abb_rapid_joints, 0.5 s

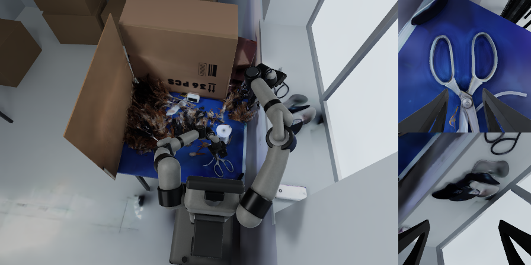R joints -112 22 -92 -59 16 68 -82, 512 -263 520, 12 -38 -92, 70 -63 35, 89. L joints -35 15 -60 -68 -21 -27 -78, 338 -60 60, -48 -27 -84, -45 89 -2, 44. Camera -194 48 1392, 46 2 -89, 7 -100 1
T_ROB_R: MoveAbsJ [-112.0,22.1,-92.3,-59.2,15.9,68.5,-81.5], vmax, fine, tool0;
T_ROB_R: g_MoveTo 89.4;
T_ROB_L: MoveAbsJ [-35.4,15.0,-60.2,-68.3,-21.3,-26.8,-77.8], vmax, fine, tool0;
T_ROB_L: g_MoveTo 43.7;

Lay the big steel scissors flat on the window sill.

T_ROB_L: MoveAbsJ [-34.1,13.5,-56.7,-62.9,-19.8,-29.1,-79.5], vmax, fine, tool0;
T_ROB_L: g_MoveTo 44.3;
